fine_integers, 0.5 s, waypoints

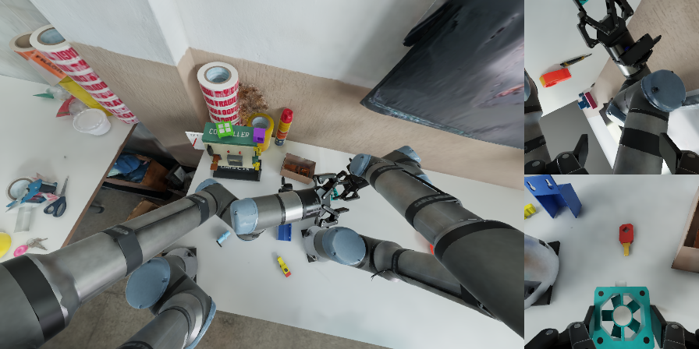R 208 -408 70, -15 59 -80, 98 -4 -22, 60. L 140 -280 343, 8 -98 -20, 88 -3 47, 77. Camera 69 6 762, 37 -13 -92, -15 -99 7
20829,-40825,6968,-18910,-16878,-3913,5993,13953,-27962,34328,15313,9933,-7155,7741

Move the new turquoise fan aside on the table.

23244,-42266,5400,-17545,-20612,-4690,2020,13949,-27958,34345,15324,9929,-7160,7820
